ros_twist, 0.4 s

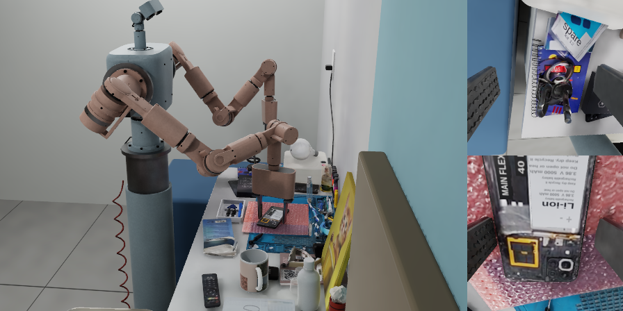R 478 -152 22, 0 0 -100, 95 -31 0, 82. L 444 365 123, 2 -17 -98, 18 -97 17, 82. Camera 515 -1840 866, -10 93 -34, 99 10 0

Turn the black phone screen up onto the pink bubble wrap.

right_twist: {linear: {x: -0.001, y: 0.000, z: -0.008}, angular: {x: 0.00, y: 0.00, z: 0.00}}
right_gripper: {position: 0.081}
left_twist: {linear: {x: 0.004, y: -0.031, z: 0.009}, angular: {x: -0.14, y: -0.07, z: -0.36}}
left_gripper: {position: 0.082}
